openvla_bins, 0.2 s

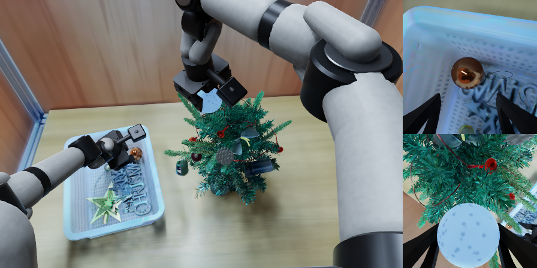R 15 -79 687, 19 52 83, -72 65 -24, 57. L -237 60 980, 23 17 96, 51 82 -26, 59. Camera 882, 1 -63 -78

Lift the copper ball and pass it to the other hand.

128 128 128 128 128 128 135 128 128 128 128 128 128 165
